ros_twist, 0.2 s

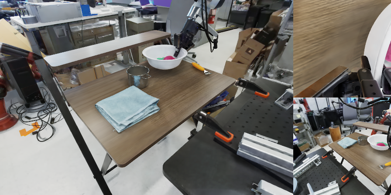R 687 -148 66, 9 52 -85, 15 84 52, 10. Camera 181 468 372, 63 -51 -59, -64 -77 -2

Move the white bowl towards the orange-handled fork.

twist: {linear: {x: -0.114, y: 0.029, z: -0.003}, angular: {x: 0.00, y: 0.00, z: 0.00}}
gripper: {position: 0.000}
